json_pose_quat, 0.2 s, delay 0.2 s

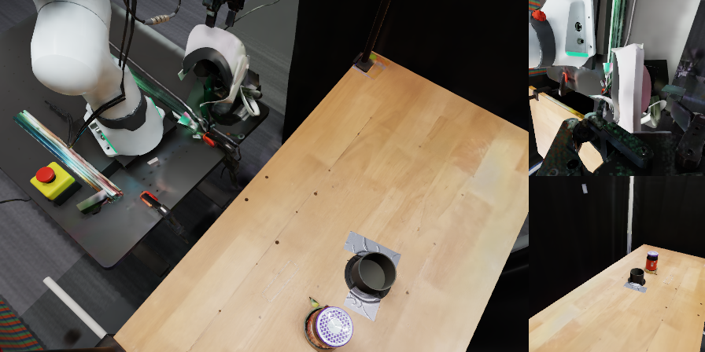R 15 314 185, 11 -55 -83, -16 81 -56, 88. Camera 581 -147 785, -30 33 -90, 74 67 0
{"arm": {"position": [0.015, 0.314, 0.185], "rotation": [0.027, -0.093, 0.952, -0.291], "gripper": 0.088}}

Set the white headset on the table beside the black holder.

{"arm": {"position": [0.019, 0.298, 0.163], "rotation": [0.030, -0.108, 0.953, -0.281]}}
